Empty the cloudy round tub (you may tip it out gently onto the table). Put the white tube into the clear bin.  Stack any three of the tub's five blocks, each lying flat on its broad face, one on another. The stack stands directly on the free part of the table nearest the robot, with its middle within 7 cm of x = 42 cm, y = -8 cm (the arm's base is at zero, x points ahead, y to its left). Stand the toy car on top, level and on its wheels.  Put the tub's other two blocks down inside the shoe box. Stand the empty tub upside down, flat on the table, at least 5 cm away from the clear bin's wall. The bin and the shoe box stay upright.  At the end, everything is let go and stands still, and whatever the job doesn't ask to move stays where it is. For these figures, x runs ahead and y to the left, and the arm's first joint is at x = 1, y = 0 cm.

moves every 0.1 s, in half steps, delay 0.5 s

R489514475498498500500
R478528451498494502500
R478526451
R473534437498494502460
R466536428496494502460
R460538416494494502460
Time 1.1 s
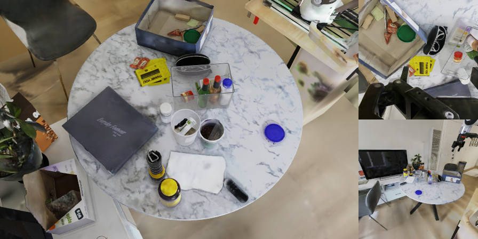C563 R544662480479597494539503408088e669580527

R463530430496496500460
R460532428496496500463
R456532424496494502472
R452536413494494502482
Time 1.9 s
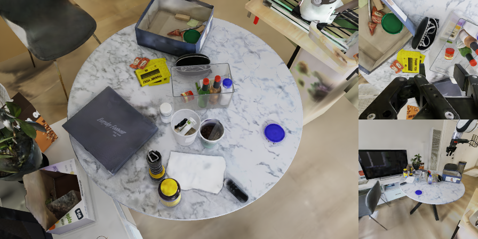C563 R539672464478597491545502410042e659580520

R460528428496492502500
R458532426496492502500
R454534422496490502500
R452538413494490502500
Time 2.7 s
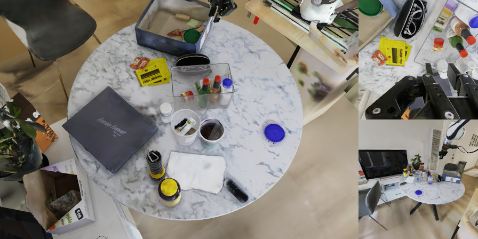C563 R531683444477596487549500413029e645583508

R458532428496490502500
R456534424496490502500
R452534419494490504500
R448538411494490504500
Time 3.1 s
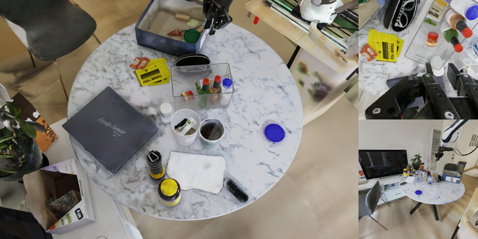C563 R527688434477596484552499415029e638586502

R458532426496492504500
R456536424496490502500
R454536420496490504500
R449538409494490504500
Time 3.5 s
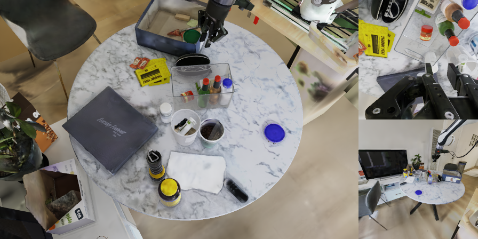C563 R523693425477596482555498417029e632590496

R456532424494490504500
R454538422494490504500
R452540421494490504500
R448546413494490504500
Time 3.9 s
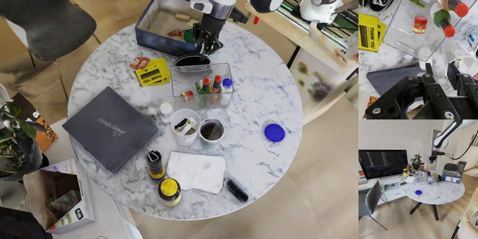C563 R519699415476595480558498419029e626595490

R456538426494492504500
R454546428494490504500
R455550432494490504500
R455550434494490504500
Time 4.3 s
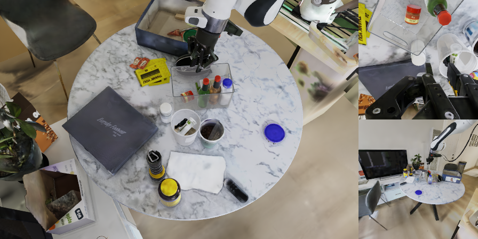C563 R515705405476595478561497421029e620602484

R457548438494492504500
R464534452496494504500
R468528462496494504500
R472524469496494504500
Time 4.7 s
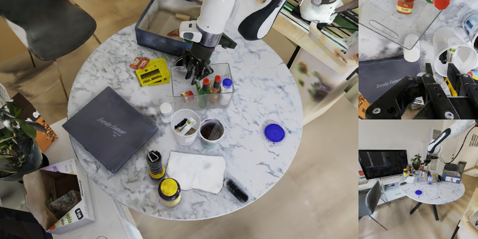C563 R510711396476594476564496423029e614610479

R475522473496494504500
R477520475496494502500
R479520477496494502500
R481518479494496502500
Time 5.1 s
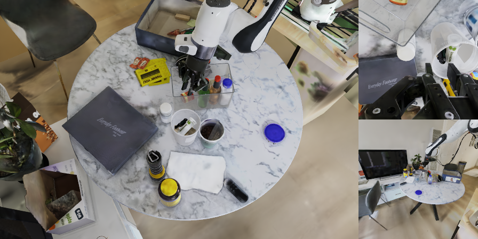C563 R507718390477594475566496425029e610618475

R481516481494496502500
R481516483494496502500
R481510485496496502500
R483506485496496502500
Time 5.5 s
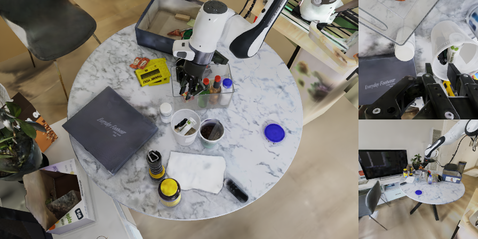C563 R506722388476594474567496426029e608622474

R485500487496496502500
R487498487496496502500
R487498489
R489498489
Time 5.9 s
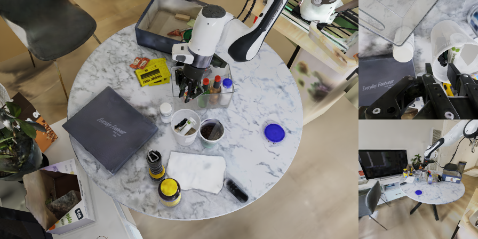C563 R505725387477594474567496426029e607624473

R488500491
R492500496
R494500496
R498500498
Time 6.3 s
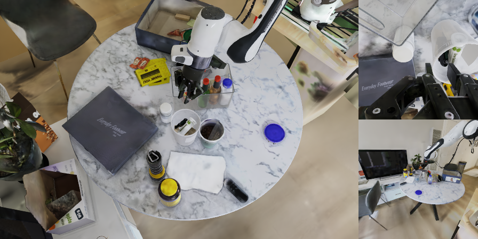C563 R504726387476593473567496426029e607625473

hold
hold
hold
hold
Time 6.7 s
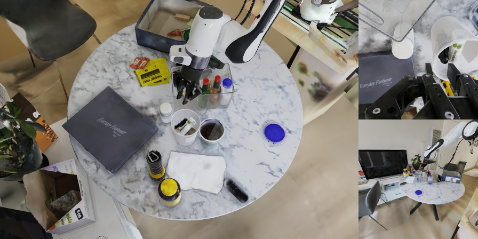C563 R503725386476593472568495427029e606626473

hold
R498496496
R493494490
R485522481
R481548477
R483564477
R483570477
R483560477
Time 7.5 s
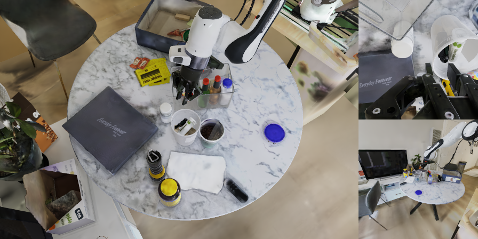C563 R502725385476593471569495427029e606627472

R485546479
R487532481
R491524484
R493520486
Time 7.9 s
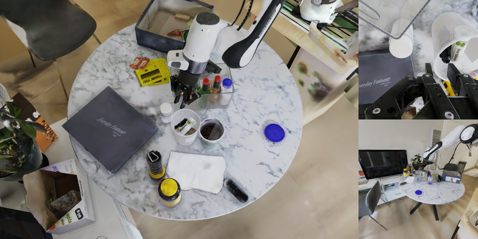C563 R500730383476593471569495428029e604633471

R495520488
R497520490
R500516492
R502516492
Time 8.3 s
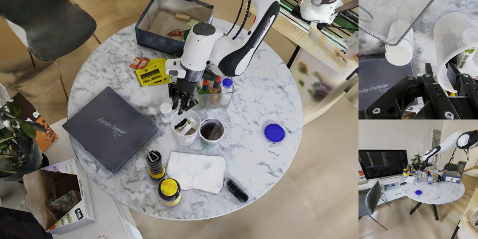C563 R498738381476592470569495428029e602641469

R502516492
R504512494
R504508494
R506504496
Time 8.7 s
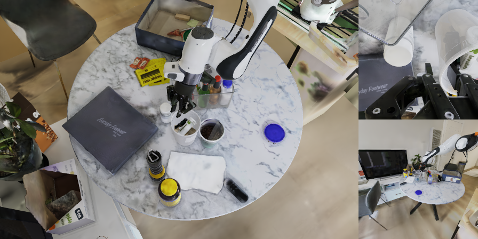C563 R497741379475592470569495428029e601645469

R506502496
R508502498
R508502498
R506502498
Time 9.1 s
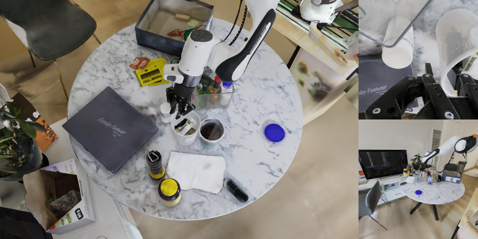C563 R496742379475592469569495428029e601648468

hold
hold
R496502506
R496500508
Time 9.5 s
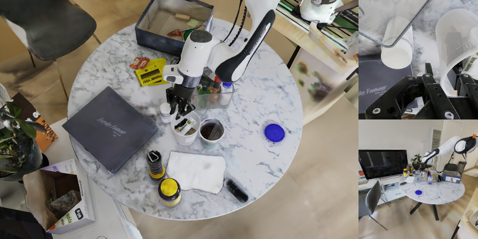C563 R496743378476592470569494428029e601648468

R496500506
hold
hold
hold
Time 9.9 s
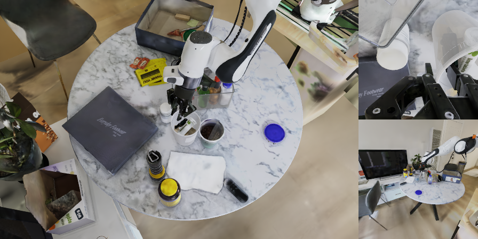C563 R497743378477593470569494428029e601649468

hold
R502500500500500500472
R502500500500500500472
R502500500500500500474
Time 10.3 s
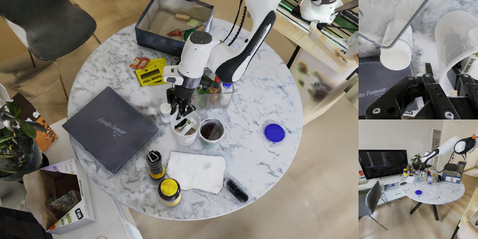C563 R497743378476593471568495427029e601649468

R500500500500500500484
R500500502500500500494
R500500502500500500495
R500500502500500500495
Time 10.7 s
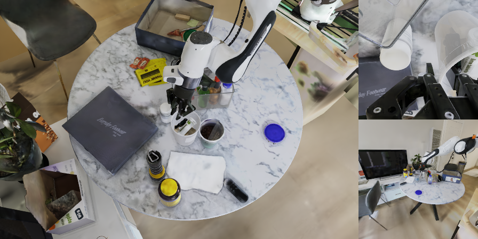C563 R497743378476593472568495427021e601649468

R500500502500500500495
hold
hold
hold
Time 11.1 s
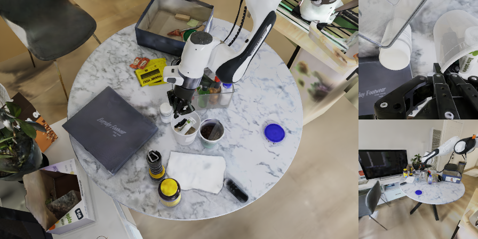C563 R497743378476593471568495427005e601649468

hold
R500468502
R500438502
R500392502
R506354502
R512328503
R516320505
R531328518502506492496
R545338526503512486496
R568382542505520478496
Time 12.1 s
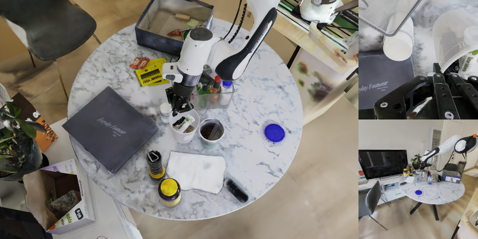C563 R495736378475592471568496427005e602646468

R585420552507526472496
R582458548507524474496
R588480551507526472496
R593490553506530470496
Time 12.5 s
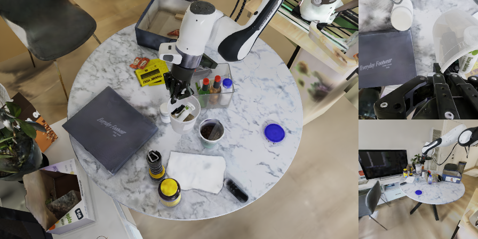C563 R495711378476593471567495426005e604634470

R582492544503524474496
R590488545501526472496
R596484547502530468496
R588482539501526472496
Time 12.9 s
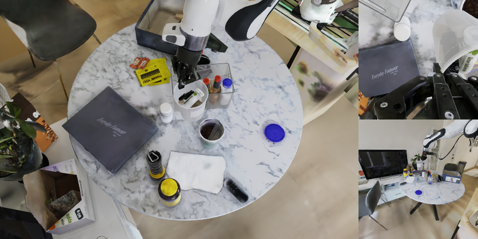C563 R503699384483596477557491419005e608622473

R592480541501526472496
R598480543502528470496
R588482535499524474496
R592482539499526472496
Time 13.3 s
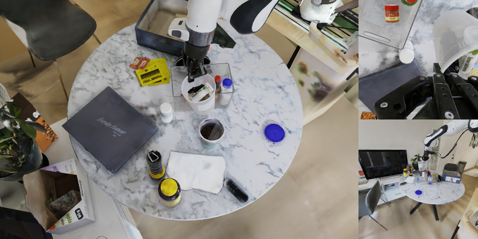C563 R512700392492598484544489411005e611616476

R598482541500530468496
R588484533499526472496
R592482537499526472496
R596482539500530470496
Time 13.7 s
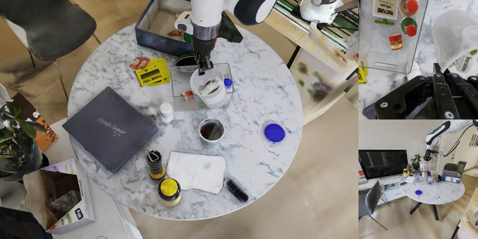C563 R521700399502599488529487405005e614610479

R586482532499524474496
R590482537499526472496
R596482539498530470496
R586484532497526472496
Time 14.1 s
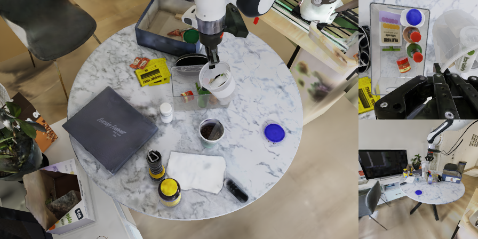C563 R531700406513599490514488402005e618605482

R590492537495526472496
R594498539494526470496
R592502537493526472496
R594510539491526472496
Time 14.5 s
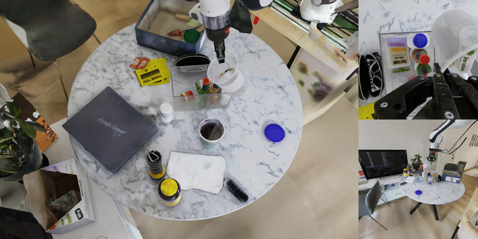C563 R540700412523597490499490400005e620601485

R594516537491526472496
R598522539489526471496
R577512526491520478496
R573516524489518479496
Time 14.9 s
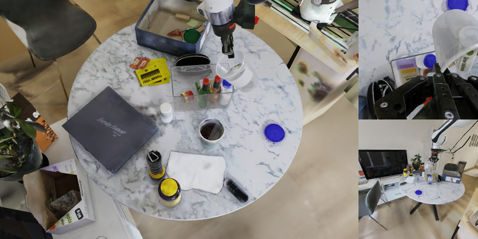C563 R550701419534593488485493401005e623597488

R571522520487518481496
R577534524485520481496
R563528517485516485496
R561534519483514487496
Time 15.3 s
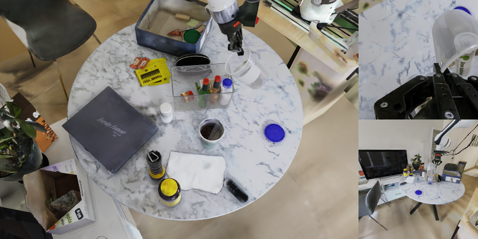C563 R560707426544588483472496404005e625595492

R559536519481514487496
R563544523479516487496
R551534519482514491496
R551538521482514491496
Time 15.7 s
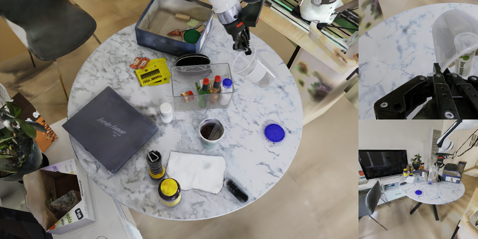C563 R569713432552582478463498407005e626594494

R553542519483514489496
R559550521481516487496
R547544516482514491496
R547550518484514491496
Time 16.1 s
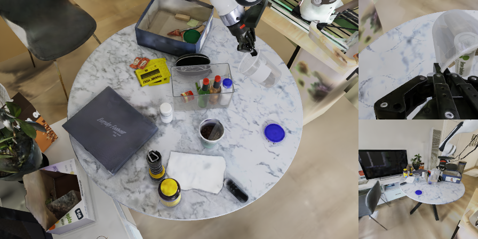C563 R578720436557576471456498410005e625593495

R547552518485516489496
R553558521483518487496
R543548516484514491496
R543554518485514489496
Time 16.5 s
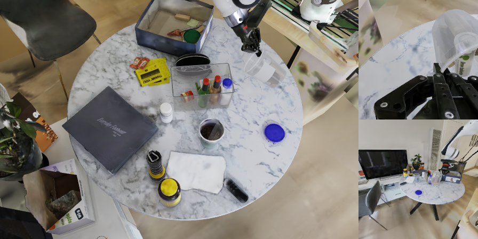C563 R585727441561570463450498413005e624594496

R543556518485514489496
R545560518483516487496
R539552514485514489496
R528548505484510491496
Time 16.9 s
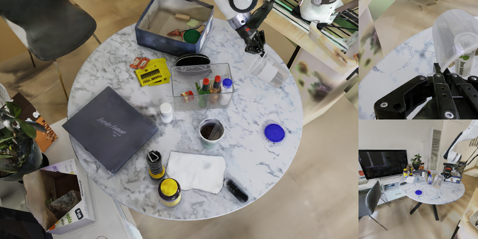C563 R593735446563564456444499417005e620596496

R518542497484508491496
R511534489484506493496
R505528482484504493496
R501522478482504493496
